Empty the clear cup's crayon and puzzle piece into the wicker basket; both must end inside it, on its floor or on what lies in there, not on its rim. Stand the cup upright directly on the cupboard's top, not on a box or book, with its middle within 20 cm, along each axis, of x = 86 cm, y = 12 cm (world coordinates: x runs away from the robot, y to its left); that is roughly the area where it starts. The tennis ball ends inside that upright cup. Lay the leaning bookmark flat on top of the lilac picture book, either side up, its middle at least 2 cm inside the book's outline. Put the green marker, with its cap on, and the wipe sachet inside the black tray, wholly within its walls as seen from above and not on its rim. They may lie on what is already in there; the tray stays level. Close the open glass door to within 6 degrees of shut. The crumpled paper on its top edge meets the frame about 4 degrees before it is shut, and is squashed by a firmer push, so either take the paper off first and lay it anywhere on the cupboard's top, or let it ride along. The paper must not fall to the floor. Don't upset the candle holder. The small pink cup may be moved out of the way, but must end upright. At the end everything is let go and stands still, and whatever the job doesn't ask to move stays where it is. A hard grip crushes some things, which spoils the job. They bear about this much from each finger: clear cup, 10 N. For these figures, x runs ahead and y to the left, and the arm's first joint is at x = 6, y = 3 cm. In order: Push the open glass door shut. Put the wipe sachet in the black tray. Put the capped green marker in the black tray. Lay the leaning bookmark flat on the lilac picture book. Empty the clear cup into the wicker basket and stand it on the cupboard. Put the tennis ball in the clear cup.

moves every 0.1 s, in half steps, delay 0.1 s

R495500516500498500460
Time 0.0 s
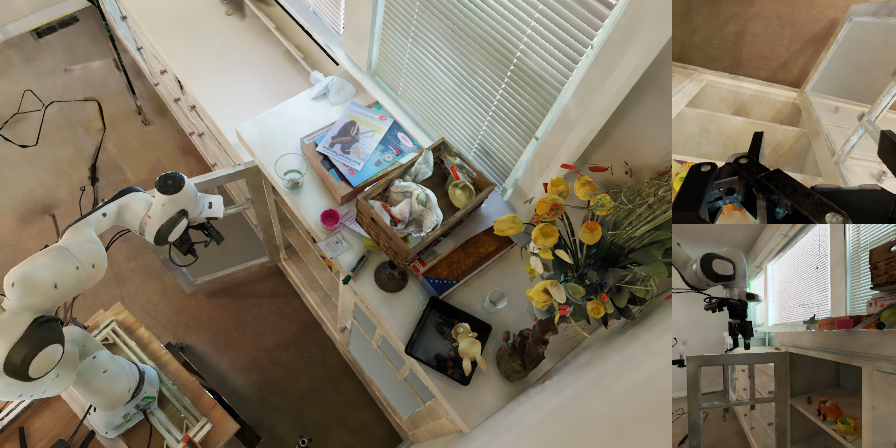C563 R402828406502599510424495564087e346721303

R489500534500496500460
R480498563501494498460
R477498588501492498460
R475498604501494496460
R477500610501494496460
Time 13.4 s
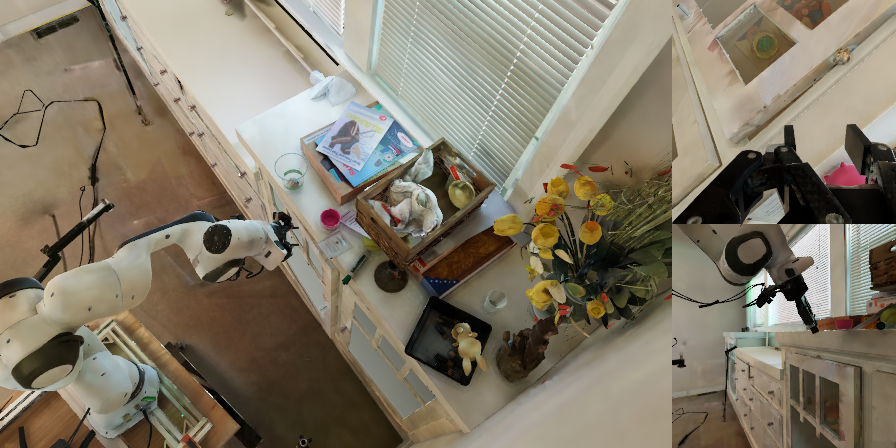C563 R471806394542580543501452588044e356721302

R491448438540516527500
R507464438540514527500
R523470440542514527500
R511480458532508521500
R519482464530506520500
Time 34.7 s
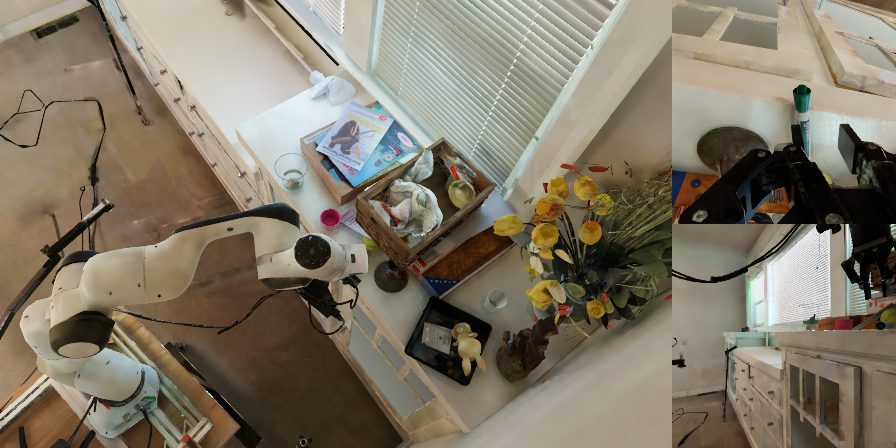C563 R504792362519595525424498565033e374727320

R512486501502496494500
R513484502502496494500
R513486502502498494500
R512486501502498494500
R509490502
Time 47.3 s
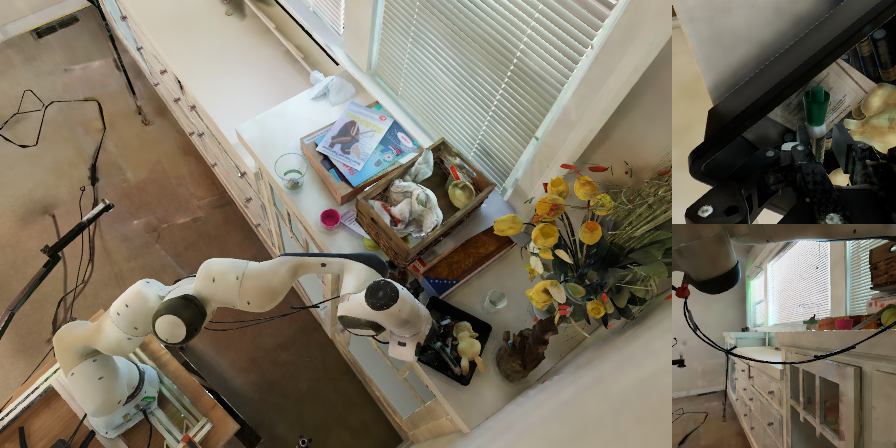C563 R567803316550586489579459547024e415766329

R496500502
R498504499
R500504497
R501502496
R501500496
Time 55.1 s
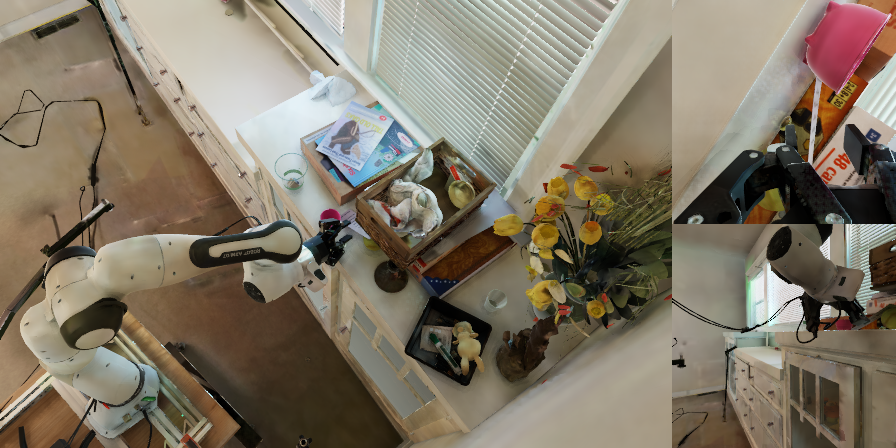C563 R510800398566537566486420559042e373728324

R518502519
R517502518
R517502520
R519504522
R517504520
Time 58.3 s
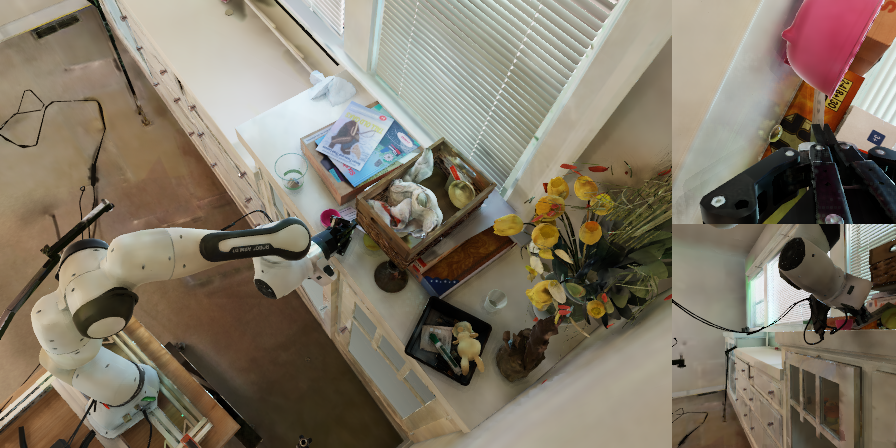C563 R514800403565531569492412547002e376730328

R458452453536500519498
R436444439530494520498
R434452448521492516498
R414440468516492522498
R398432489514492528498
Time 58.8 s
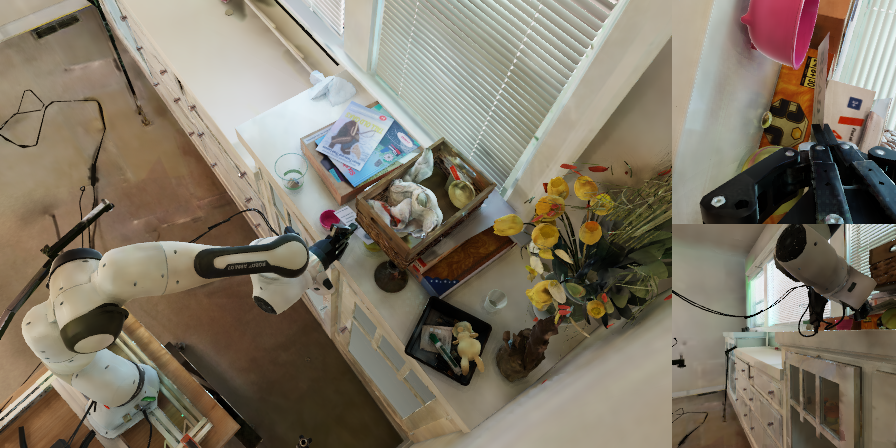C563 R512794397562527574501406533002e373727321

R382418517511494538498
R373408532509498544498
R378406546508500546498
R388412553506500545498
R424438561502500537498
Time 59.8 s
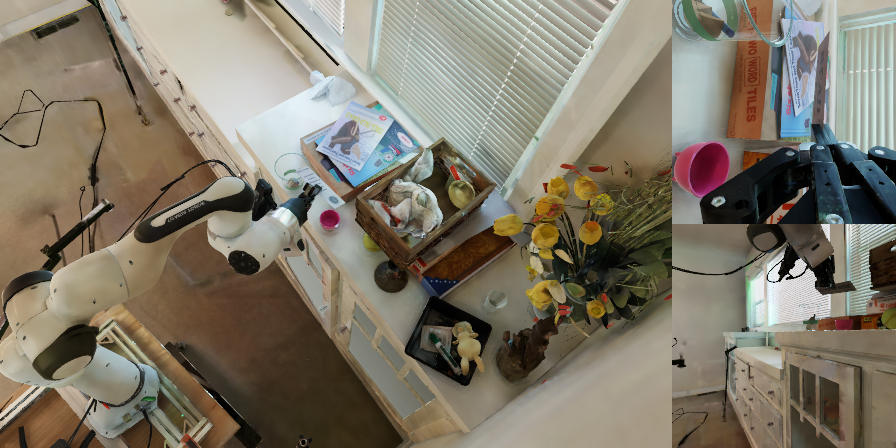C563 R488772416541545579535412532002e364723311

R550502593493494502498
R557502598492494501498
R560502597492494501498
R560502597492494501498
R558504596493494502498
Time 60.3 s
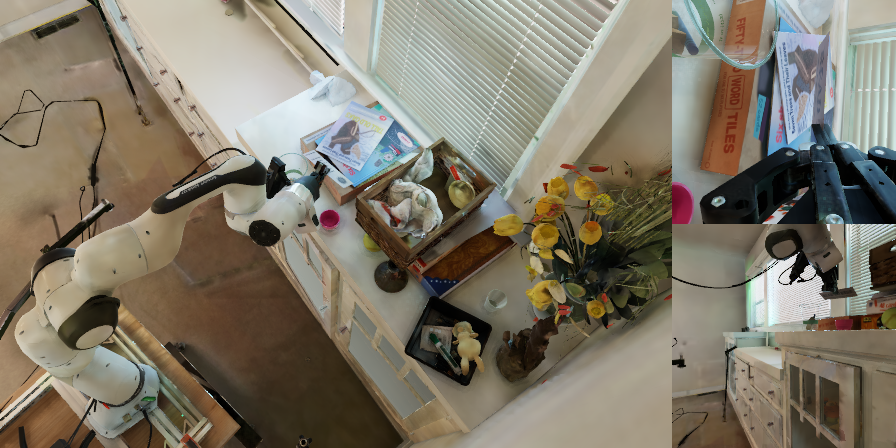C563 R494774433535550579535415539002e371728325

R555504596494494501498
R550510597494494501498
R544514598494494501498
R540516600493494502498
R538520596494494501498
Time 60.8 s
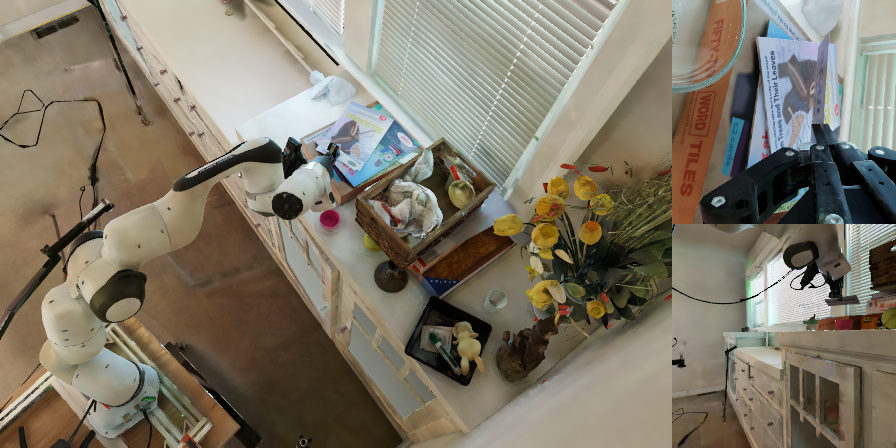C563 R500778447531555578535417544002e379737338

R534518588494494501498
R530514577
R523506562
R518504549
R514502535e526532515
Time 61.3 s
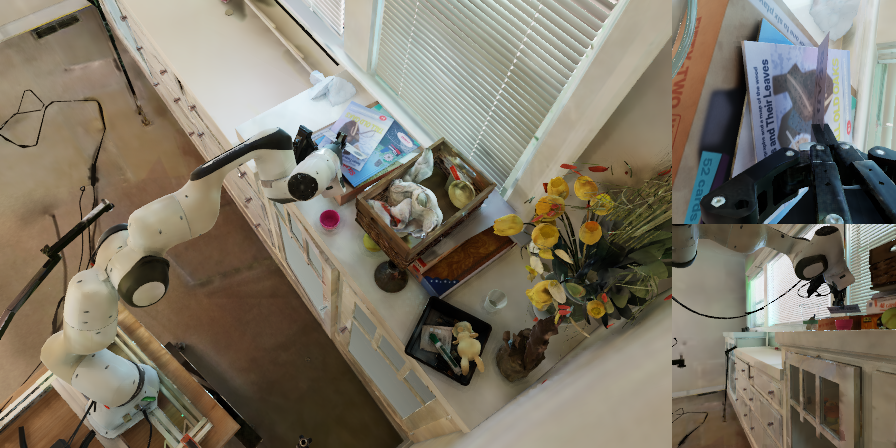C563 R505786460528558576536420548002e386748349

R510500527e521524508
R509496522
R507488518
R504488518
R503492520
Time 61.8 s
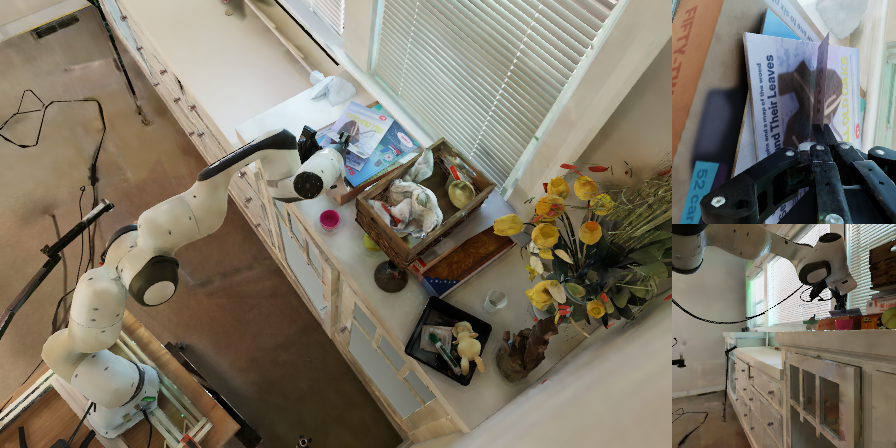C563 R506789462527559576536421549002e389751350

R503496520
R504502521
R504502518
R502500517
R501500516501500498514
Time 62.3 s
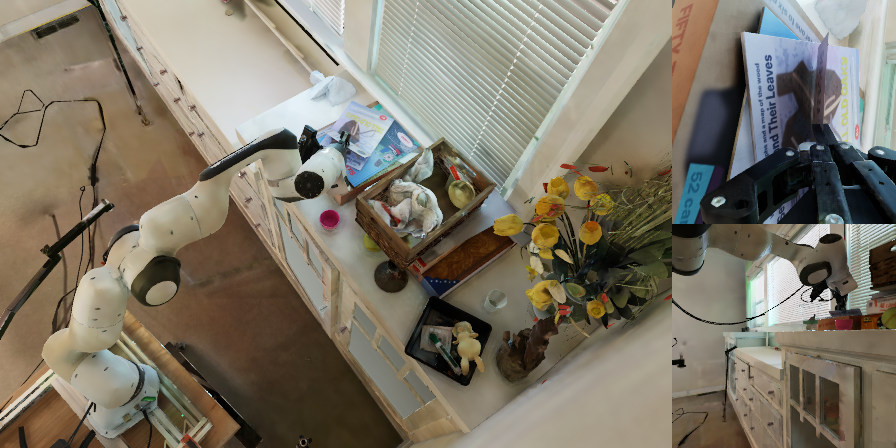C563 R507789463527559577536420549002e390752351

R501500516501500498510
R501500516501500498509
R499492514
R498492513
R498492509
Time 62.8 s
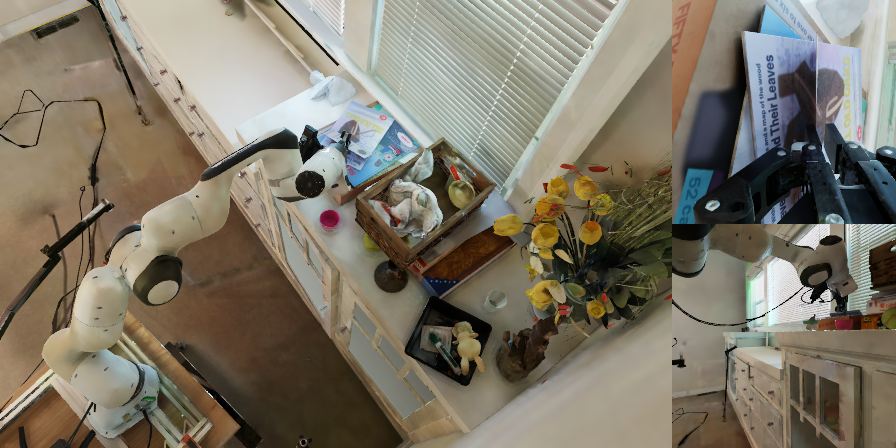C563 R507790464527559576536420549011e390753351

R499492504
R500490503
R500492500
R500494500
hold
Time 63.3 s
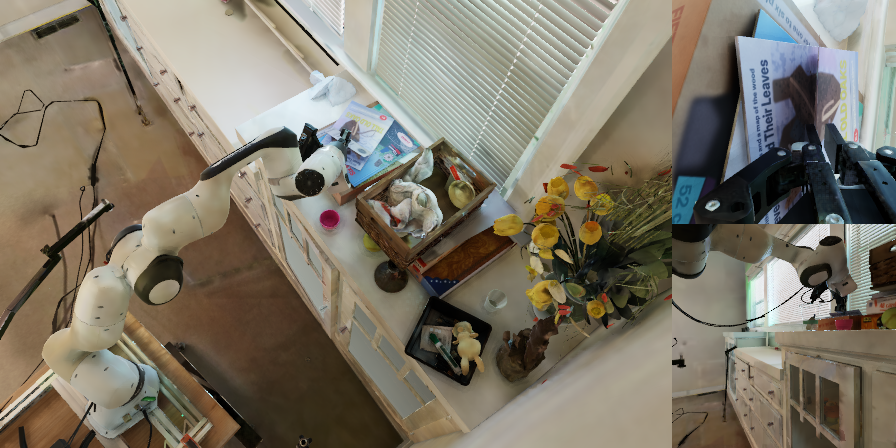C563 R507790465527558577535420549011e390754352

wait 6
R493500490
R489500482
R478498459502500501500
R466496439502500504500
R459490414505504514500
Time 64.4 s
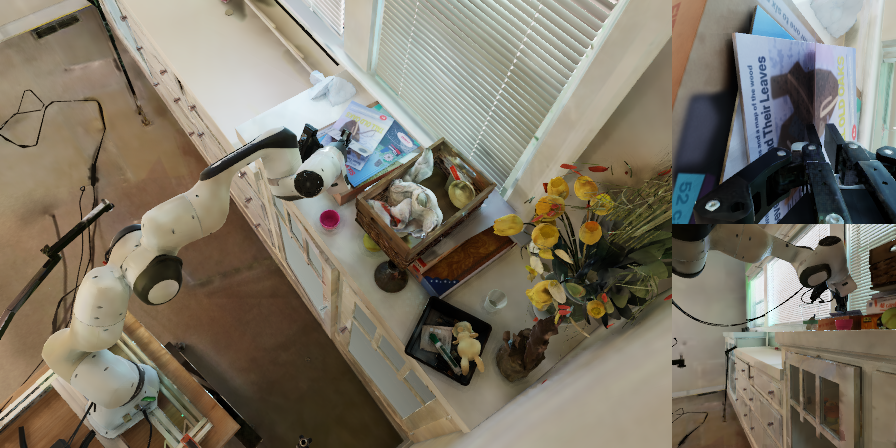C563 R507789464528557577536419547011e390753351

R455484396510508523500
R458486406509508522500
R457488400512510527500
R456490399513512532500
R457494410512510531500
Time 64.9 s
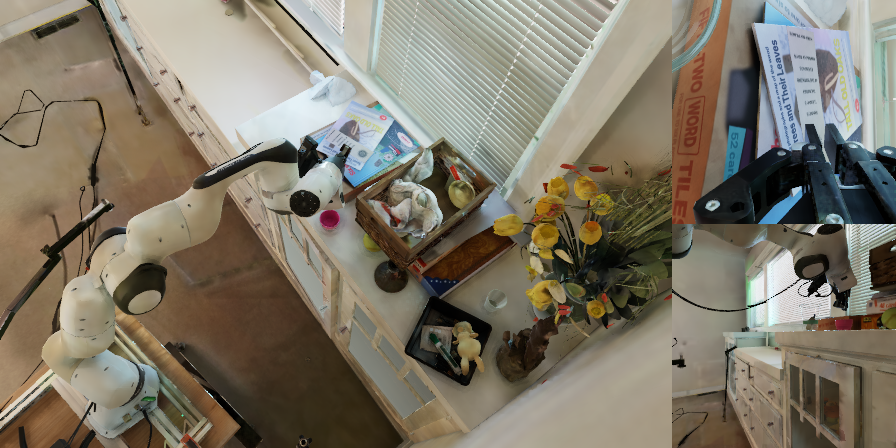C563 R505786449528555579550422537011e384742342

R456490405512510534500
R453486402515510536500
R455488414515508534500
R451486408517510538500
R445486406518512539500
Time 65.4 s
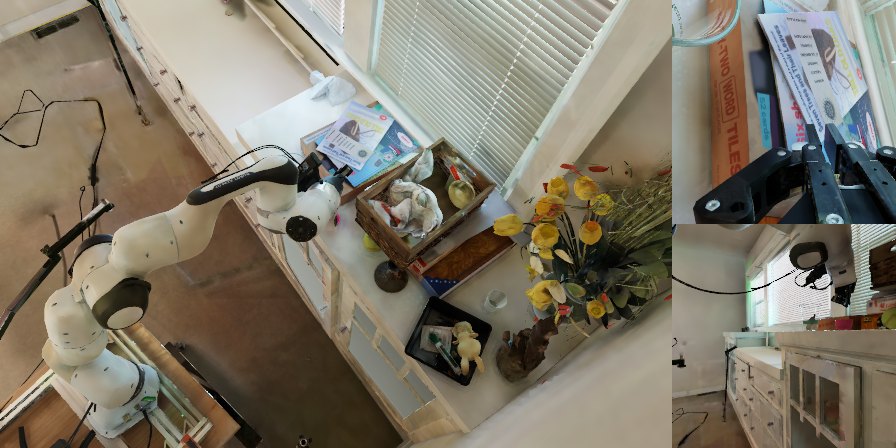C563 R504784435527554580565428526011e380735334

R448490423516508535500
R436494422518508536540
R424498421520512540540
R431500438516508535540
R416506442516508535540
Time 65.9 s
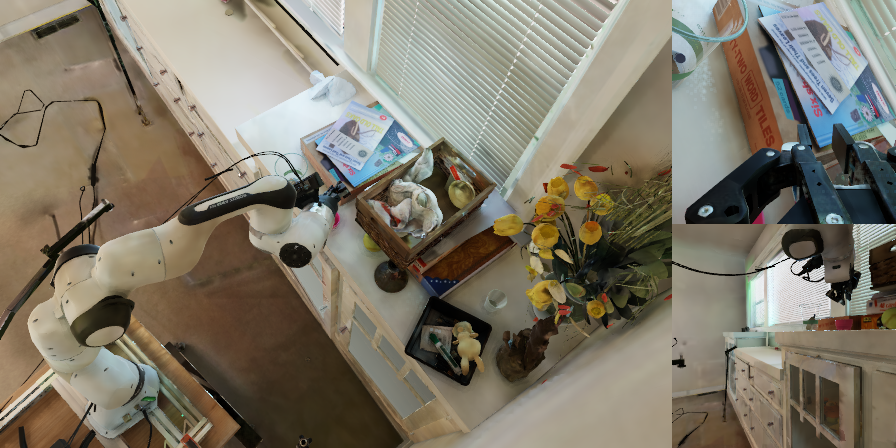C563 R498784420526551582581443510034e375729323

R406510445520510537540
R412512454516508532540
R400516463519510534534
R393520472520514537524
R410516480517512530515
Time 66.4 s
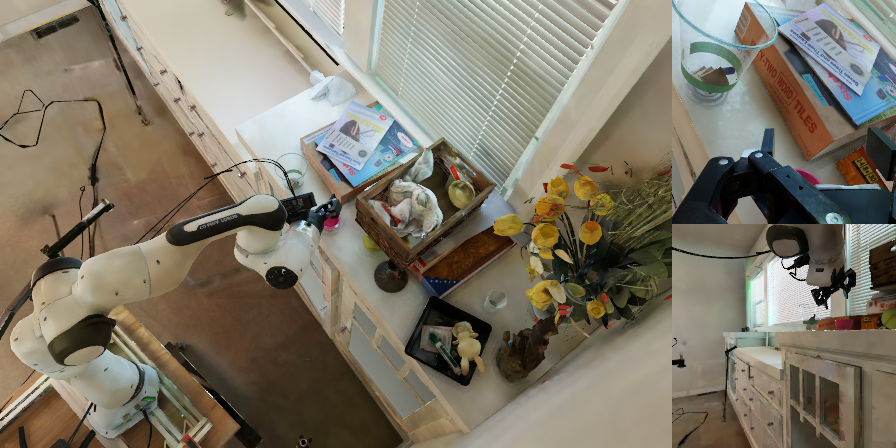C563 R489787414523548585591458500077e369725315

R406520495516514532505
R404522508518518536500
R423516510514514528500
R427516520512514527500
R436512525512512524500
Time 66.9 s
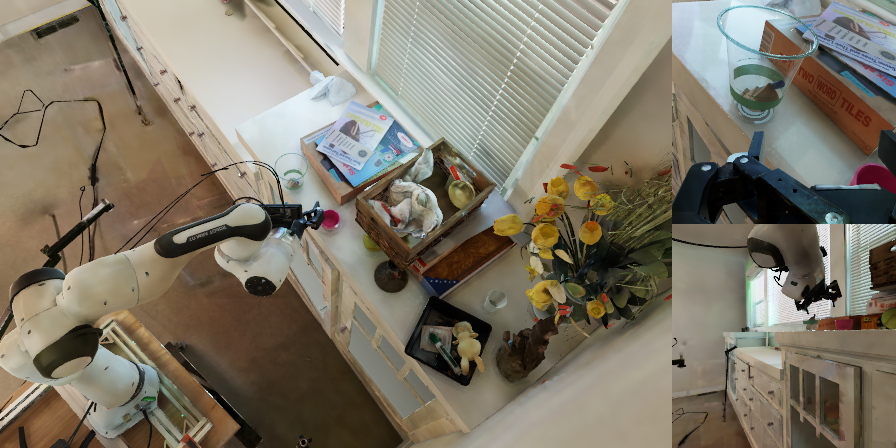C563 R475793415522544587597478486087e364723309

R442512527512512524500
R446510525512510521500
R456506519510510517500
R462502514509508514500
R467500510506506512500
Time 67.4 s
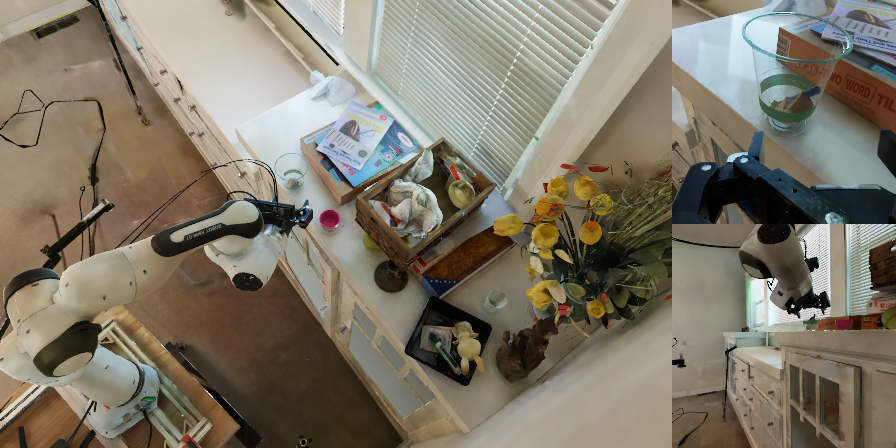C563 R468796421523541588597490479087e363723309

R471498508506504512500
R472496507506504509500
R474496508506504509500
R474498508506506509500
R475496506505504506500
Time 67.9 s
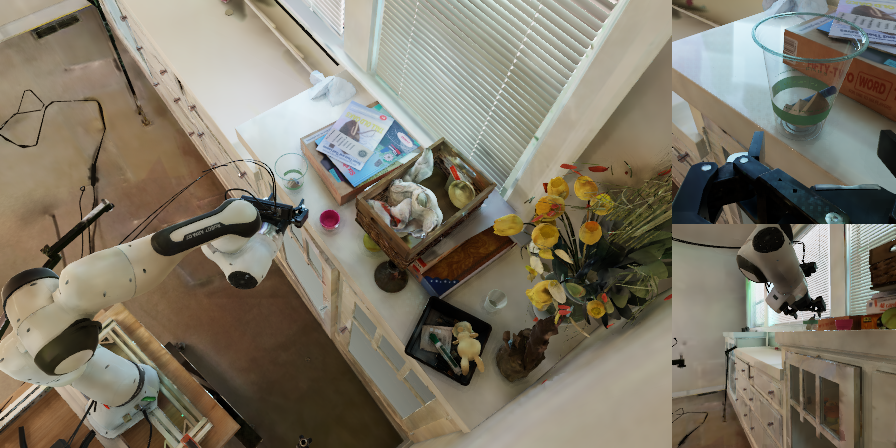C563 R465798423523540589597498476087e363722310

R480494503
R486492499
R488490496
R488490496
R488490496
R488492496
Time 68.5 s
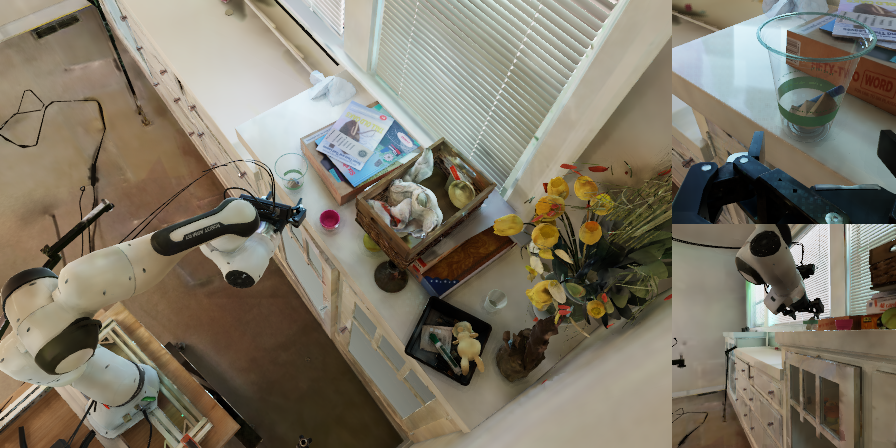C563 R463798424523539589597500475087e362722310

R491492496
R495494496
R497498498
hold
hold
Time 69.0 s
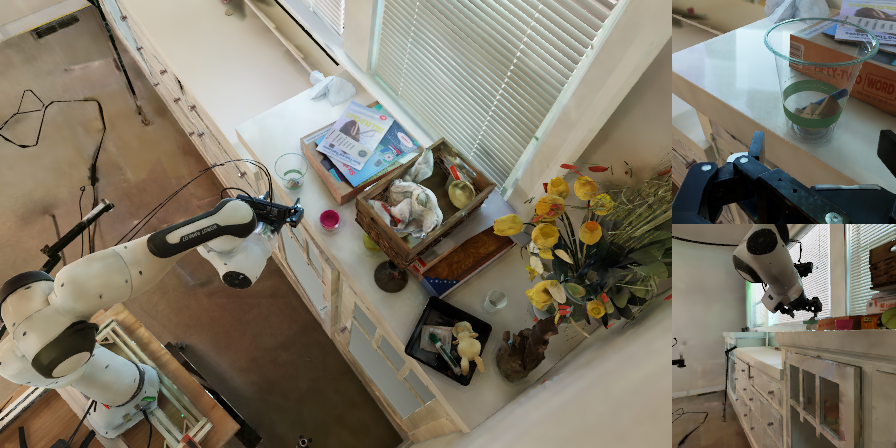C563 R462797423523539589597500475087e361722308

hold
hold
R504502501
R504502501
R504502501
R504500501
R504502501
R504502501
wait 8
R502496504
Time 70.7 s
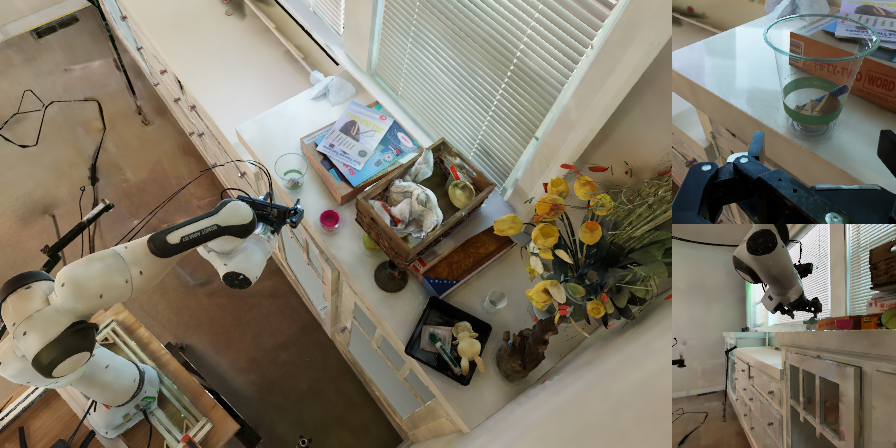C563 R462797423523539589597500475087e362722308

R502496504
R502496501
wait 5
R503506510
R506510519
R513522542
R520532563
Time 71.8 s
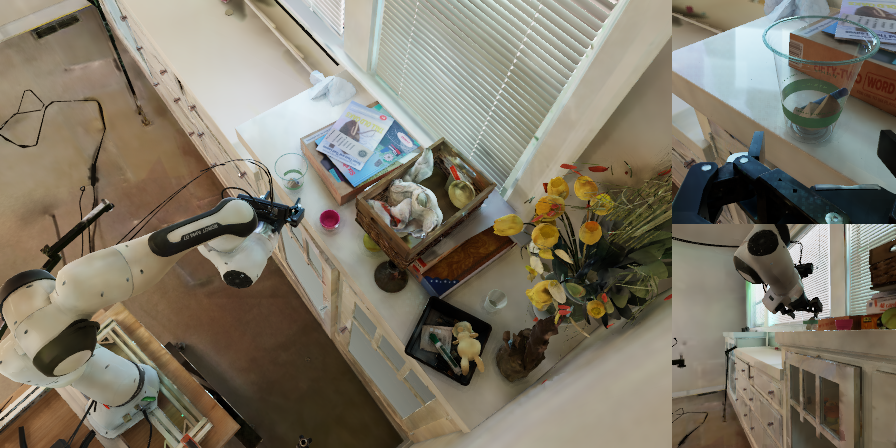C563 R463798424523539589597500475087e362722310

R518528556
R520530560
R520526557
R518520553
R513516550
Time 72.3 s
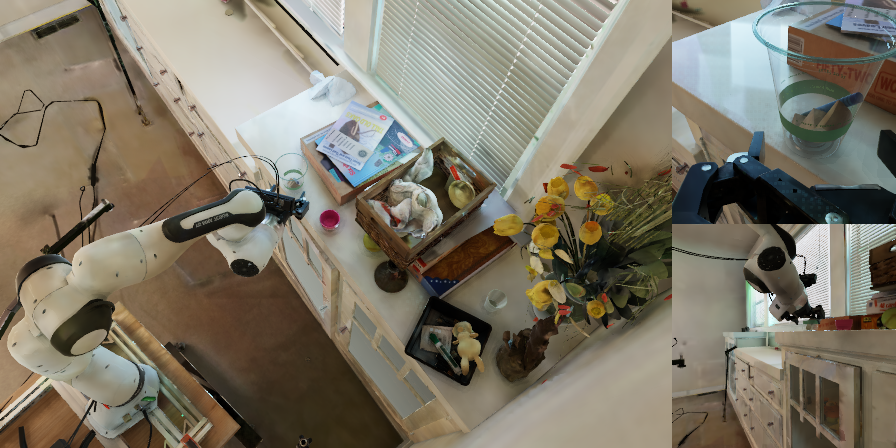C563 R466804434524540589597500474087e367725320

R512512544
R508508539
R508504533
R504500525
R502500521
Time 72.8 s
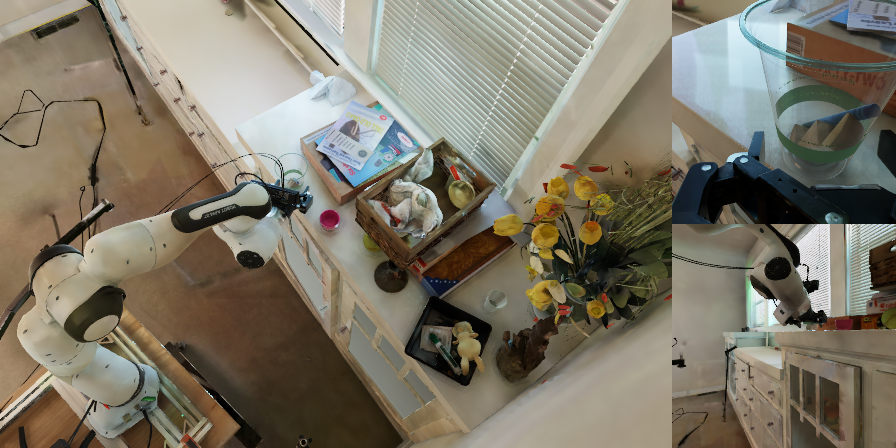C563 R468806440524540588597499474087e369727325

R502500521
R500500523
R499502524
R500500520
R498498516
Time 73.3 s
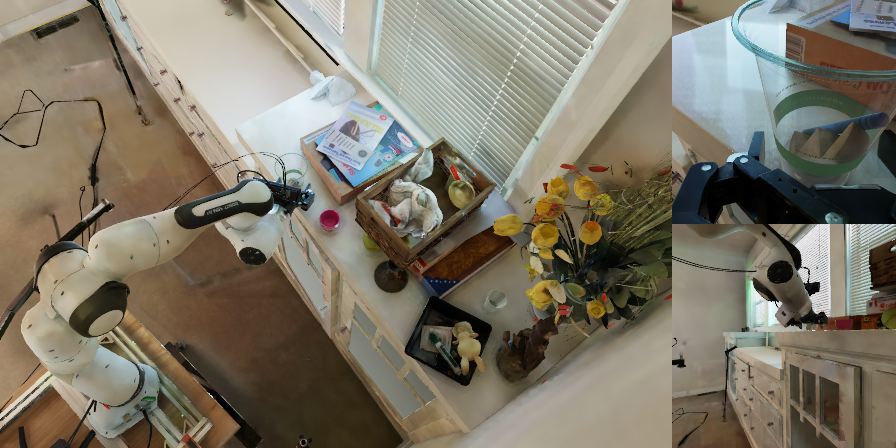C563 R469807442524540588597499474087e370728328

R497496510502498501479
R497494508502498501479
R495494506502498501482
R495494506502498501492
R494496505
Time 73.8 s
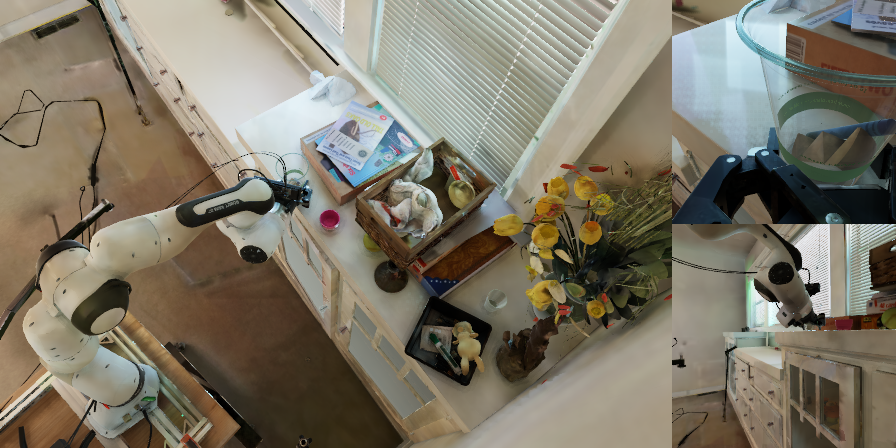C563 R469808444524540589597499474066e371729329

R496498502
hold
hold
hold
hold
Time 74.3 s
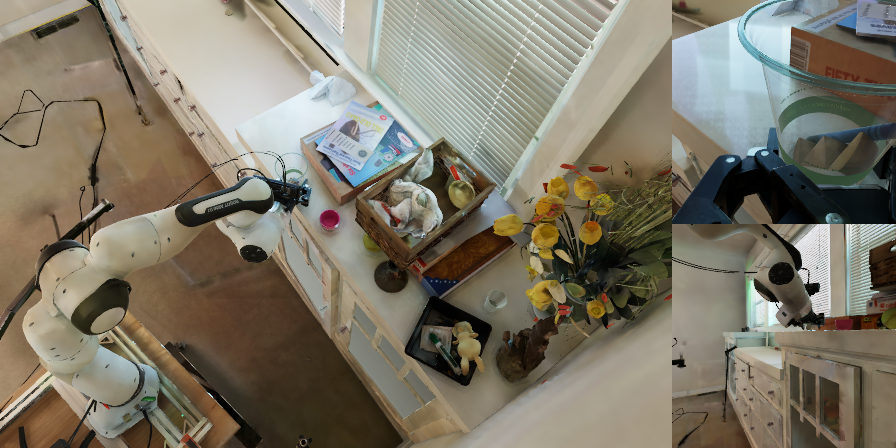C563 R469807444523539589597499475066e370729329

hold
hold
hold
hold
hold
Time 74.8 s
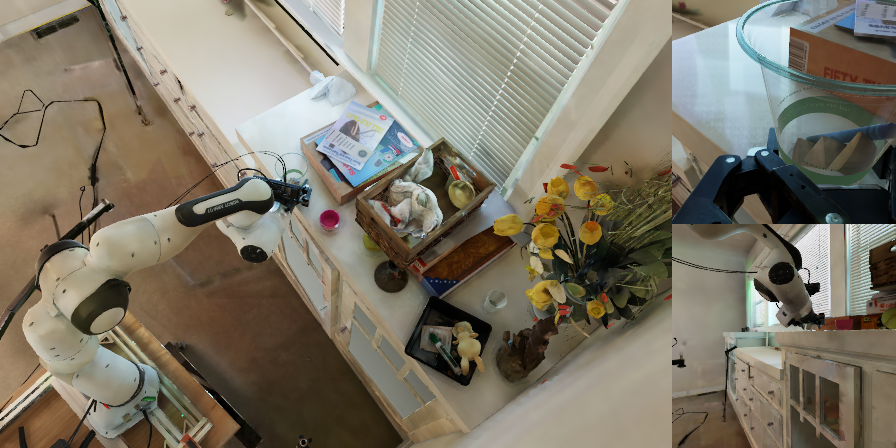C563 R469807444523539589597500475066e370729329

R498498499
R498494499
R498484499
R498476499
R496444492501502498500
R492414484504504498500
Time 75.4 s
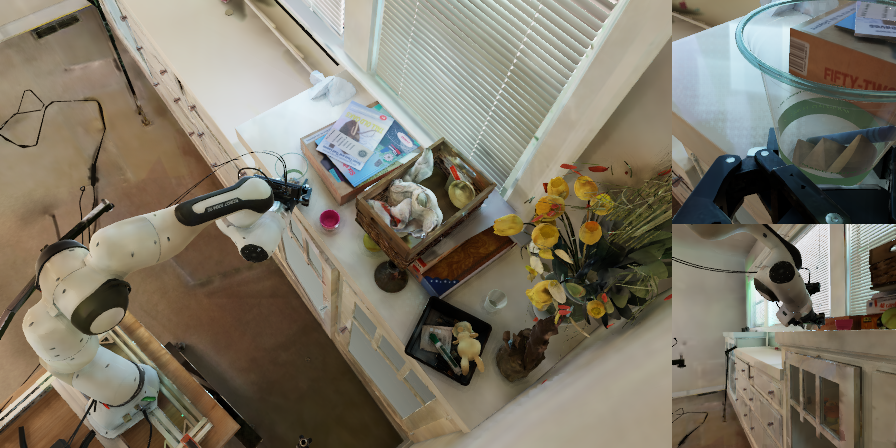C563 R469806444522540589597501475066e370728327

R494384475505508496500
R497366468505512494500
R512354467501516488500
R524350468498518486500
R539348472494520481500
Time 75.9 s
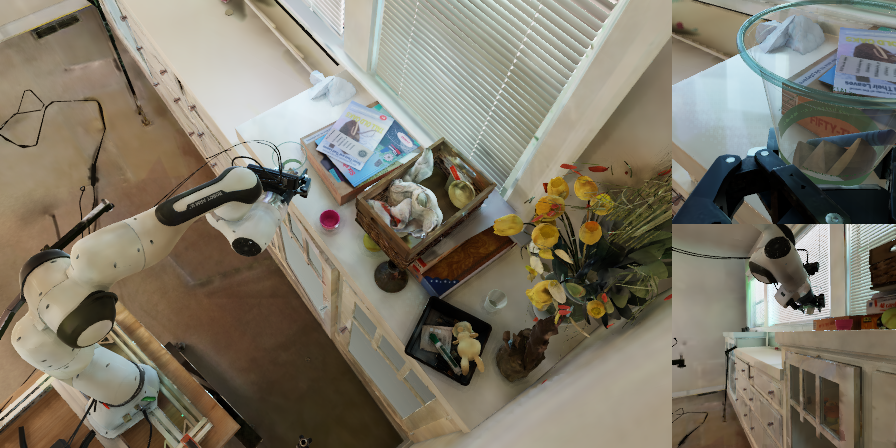C563 R470784441528537589596497471066e366725321

R551348476493522480500
R561352476491522478500
R566356475492522477500
R572366467492522474500
R580374460490520473500
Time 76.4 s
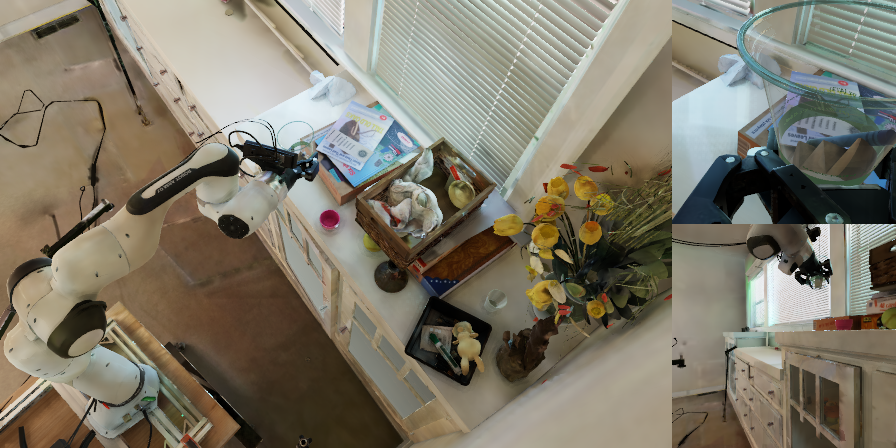C563 R481758436543537582590483461066e364724316

R591386446488518469500
R601394436487518468500
R599414434487516468500
R593430440487512470500
R588442446487510470500
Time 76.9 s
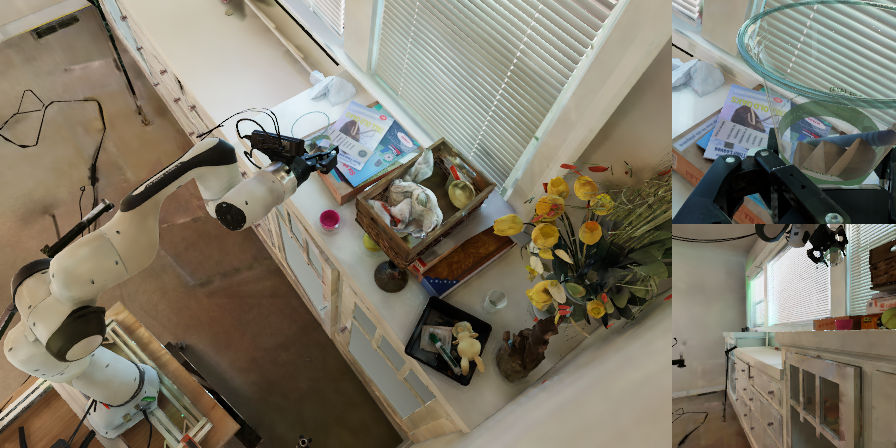C563 R496741425556535575582464456066e365724316

R566458465490508477500
R565462466488506476500
R568460463485504474500
R576454455483504470500
R563460462486504475500
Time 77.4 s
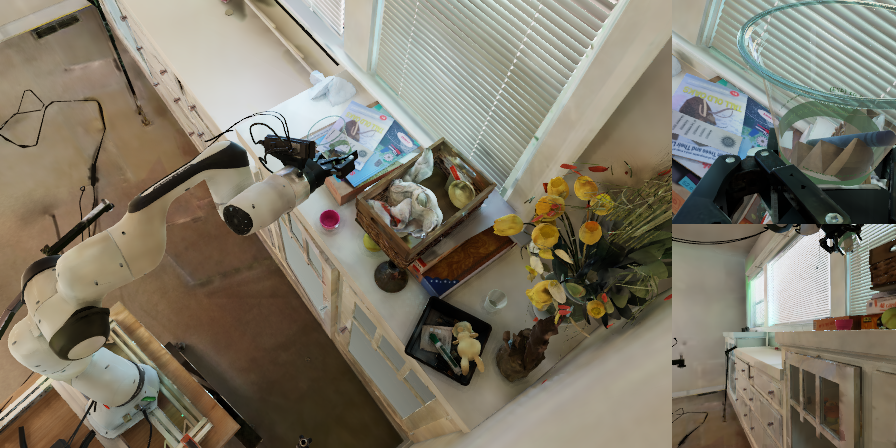C563 R507735417563533571576454454066e368725317

R566462462486504475500
R570466460485502474500
R579464454483502470500
R565470464485502476500
R568474463485502476500
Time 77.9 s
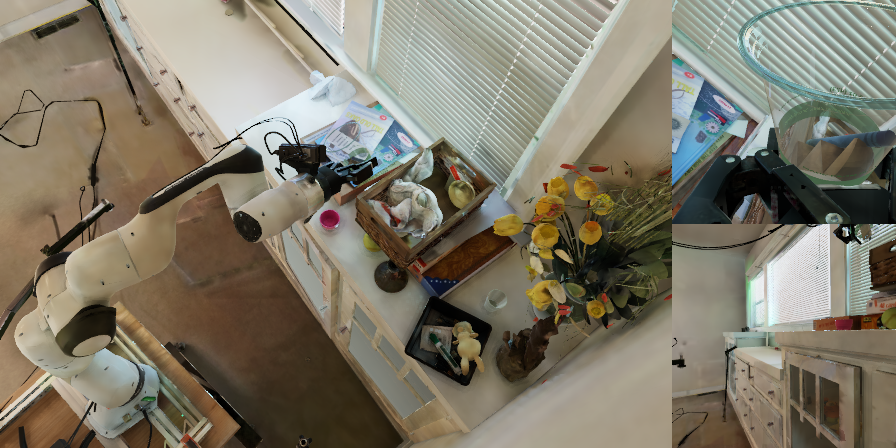C563 R520730407570530565566439457066e372727320

R572476464486502475500
R581476456483502472500
R568480466487500478500
R571484466487500478500
R575486464485500476500
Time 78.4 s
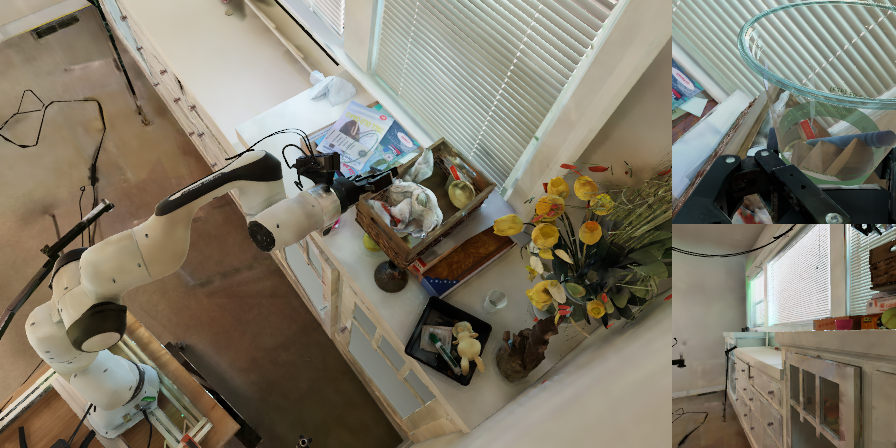C563 R531729398575527561558429460066e377729323

R582486457483502472500
R568488466485500476500
R572488464485500476500
R575488464485500474500
R585488456483502472500
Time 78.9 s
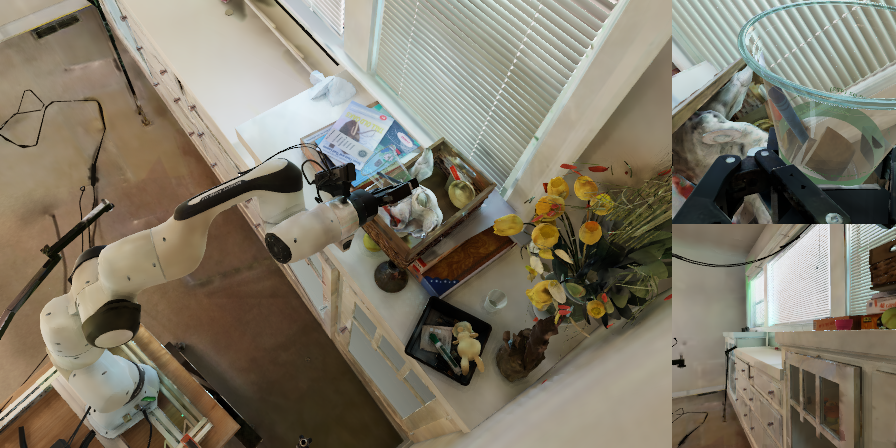C563 R543729390579524557548419467066e384734326

R570488467487500478500
R574490465487502478500
R574488465486500475500
R575488464486500475500e567548498
R572488464488500476500
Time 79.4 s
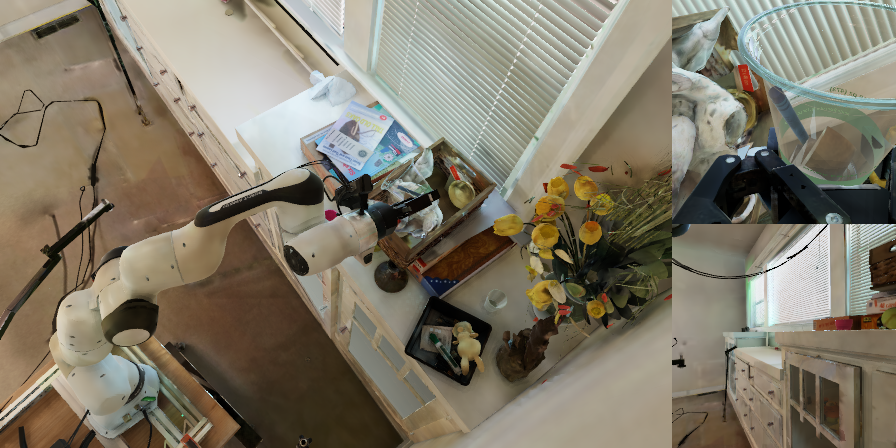C563 R553729383582520553539412473066e391739328

R554488475492500481500
R547486478493500482500
R539484484495500484500
R536484485495500484500
R533486482496500485500
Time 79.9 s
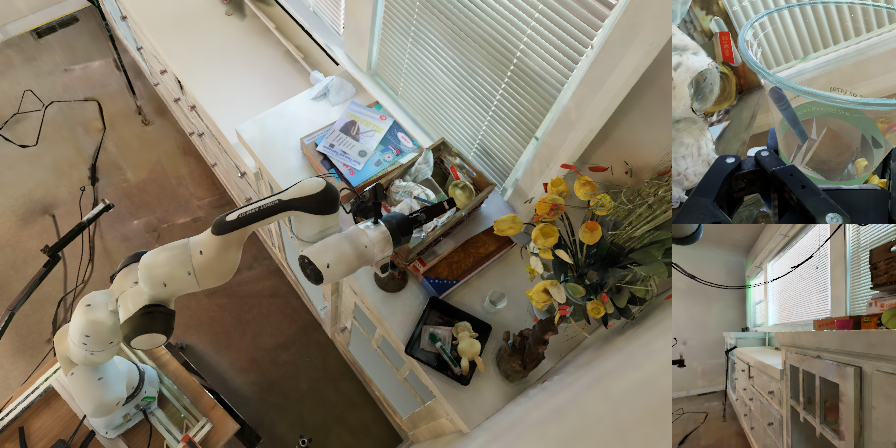C563 R562730377584517551532408478066e399744327

R530486483497500488500
R528488483497500488500
R526486485497500488500
R525488486497498488500
R524488488498498489500
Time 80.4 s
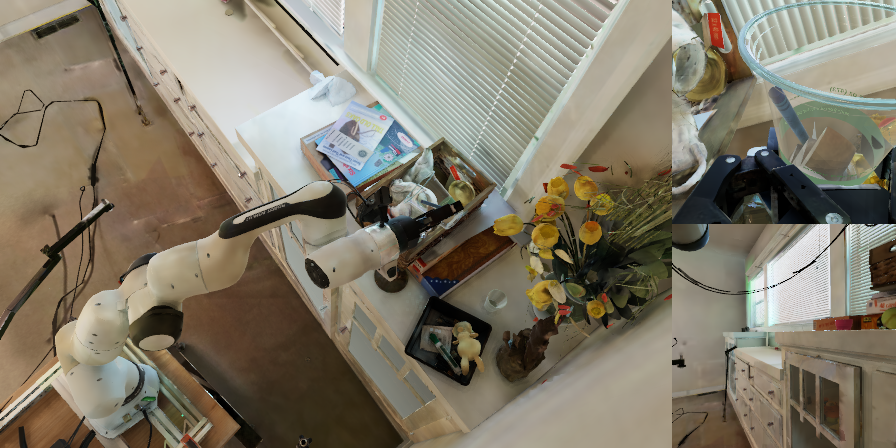C563 R566730375586515550528406480066e402747328

R518488489498498489500
R513488492499498492500
R509488494500498493500
R508488496500498493500
R506490495500498493500
